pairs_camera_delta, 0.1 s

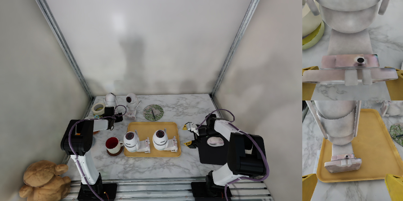R 209 224 777, -83 31 47, 8 -77 64, 93. L -297 130 984, -15 -5 99, 98 -15 14, 88. Camera 841, -2 -69 -72

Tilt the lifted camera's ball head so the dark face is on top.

R: position x=+0 y=-6 z=-10 rotation rx=-2.2 ry=+0.0 rz=+3.2 grip=+1 | L: position x=+0 y=-54 z=-37 rotation rx=+6.9 ry=+0.0 rz=-0.3 grip=-41
